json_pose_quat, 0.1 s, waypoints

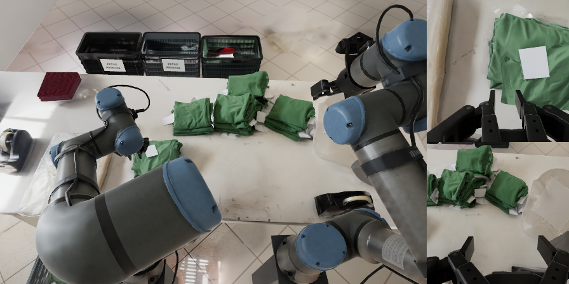R 371 -323 413, 44 0 -90, 2 -100 1, 88. L 362 310 122, 0 1 -100, 17 -99 -1, 31. Camera -145 42 953, 56 -3 -83, -4 -100 1
{"right": {"position": [0.371, -0.323, 0.413], "rotation": [0.001, 0.975, 0.009, 0.223], "gripper": 0.088}, "left": {"position": [0.362, 0.310, 0.122], "rotation": [0.003, -0.996, -0.086, 0.001], "gripper": 0.031}}

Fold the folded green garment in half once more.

{"left": {"position": [0.363, 0.309, 0.087], "gripper": 0.030}}
